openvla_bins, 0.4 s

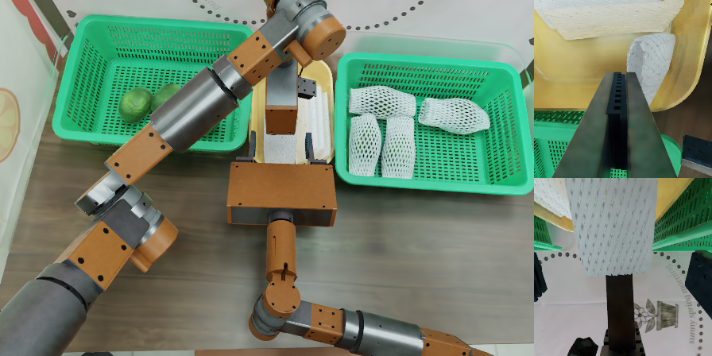R 24 -62 754, 2 -74 67, -100 -3 -1, 84. L 23 -119 764, 1 30 96, -2 96 -30, 0. Camera 823, 2 -34 -94

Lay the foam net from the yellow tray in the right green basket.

126 120 136 128 128 128 242 128 128 128 128 128 128 0
